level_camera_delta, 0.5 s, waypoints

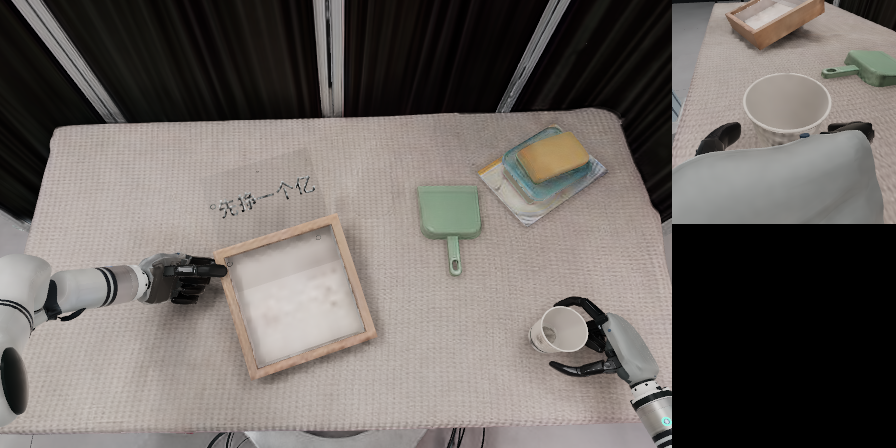R 361 825 142, -87 43 22, 24 0 97, 88, tips 7 73 138, 3 150 146, -7 86 89, -22 89 75, -39 89 66. L -198 797 247, 100 9 4, -9 95 29, 43, tips -30 91 124, -21 128 146, -5 80 81, 14 85 86, 29 89 67. Camera 871, -1 92 39, 100 1 0

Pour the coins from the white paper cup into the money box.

R502499503500501499471t500511493i498487500 L500500500500500500457t500500500i500500500
